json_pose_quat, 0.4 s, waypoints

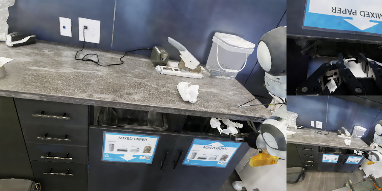R 569 -325 -125, 81 2 -59, -3 100 -1, 37. Camera 28 367 451, 81 -25 -53, -18 -97 18
{"arm": {"position": [0.569, -0.325, -0.125], "rotation": [0.452, -0.019, 0.892, 0.002], "gripper": 0.037}}

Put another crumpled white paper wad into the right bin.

{"arm": {"position": [0.630, -0.326, -0.138], "rotation": [0.517, 0.000, 0.856, 0.008], "gripper": 0.000}}
